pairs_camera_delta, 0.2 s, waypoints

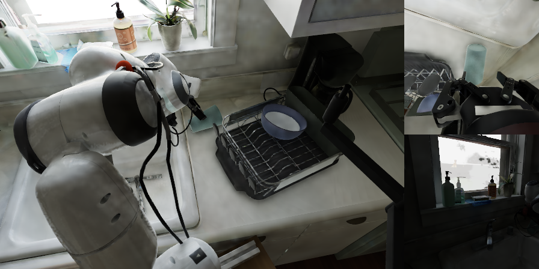R -11 -95 1029, 42 34 84, -47 -71 52, 87. Camera 835, 0 -62 -78

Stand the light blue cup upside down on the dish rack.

position x=+0 y=+15 z=-4 rotation rx=+0.8 ry=+4.6 rz=-1.0 grip=+1
